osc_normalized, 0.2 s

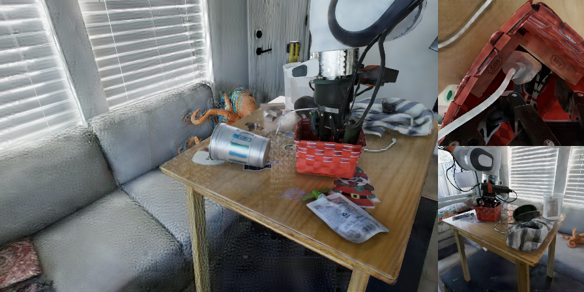R 402 102 30, -17 8 -98, -92 35 19, 44. Camera 143 596 346, 71 -52 -48, -62 -78 -7

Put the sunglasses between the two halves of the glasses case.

[-0.001, -0.001, -0.008, 0.005, 0.007, -0.001, 0.00]
